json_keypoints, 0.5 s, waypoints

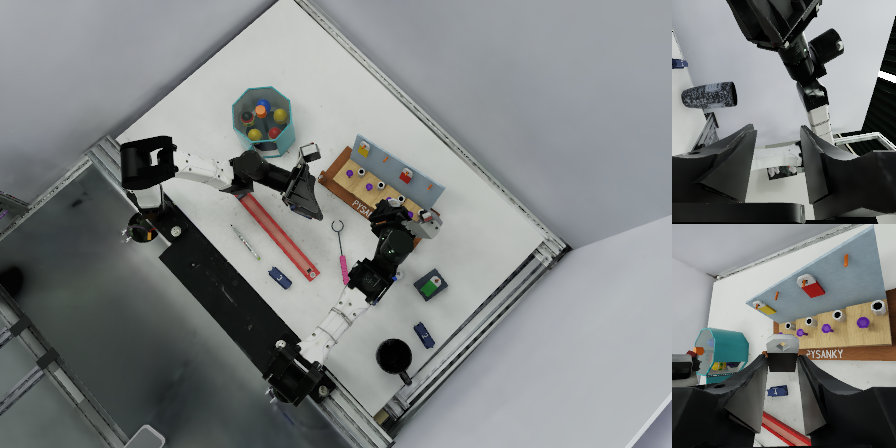R 429 -183 249, 80 44 -42, 10 -77 -63, 29. L 297 -66 267, 34 -92 18, -5 17 98, 48. Camera 116 -321 1487, 15 16 -98, 72 -70 0
{"right": {"points": [333.2, -235.0, 299.0, 426.5, -163.7, 264.5, 431.2, -201.6, 233.7]}, "left": {"points": [255.5, 44.7, 245.8, 294.7, -60.3, 300.5, 298.4, -71.8, 233.3]}}

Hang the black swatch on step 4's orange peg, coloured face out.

{"right": {"points": [429.7, -226.5, 268.7, 520.1, -202.6, 192.9, 522.8, -222.4, 192.5]}, "left": {"points": [255.5, 44.7, 245.7, 294.7, -60.3, 300.8, 298.4, -71.9, 233.0]}}
